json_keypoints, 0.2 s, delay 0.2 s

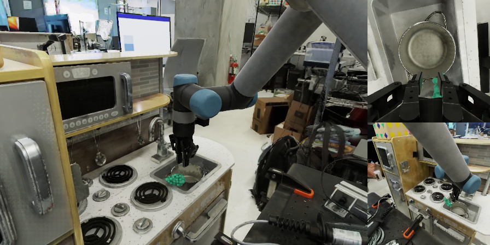R 679 -153 132, -1 0 -100, -99 14 0, 26. Camera 231 390 552, 59 -72 -36, -76 -65 4
{"arm": {"points": [679.5, -152.2, 252.5, 701.6, -155.8, 132.4, 656.1, -149.4, 132.6]}}

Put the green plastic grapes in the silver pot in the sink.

{"arm": {"points": [671.9, -136.0, 254.3, 715.9, -144.2, 134.2, 626.8, -128.7, 134.5]}}
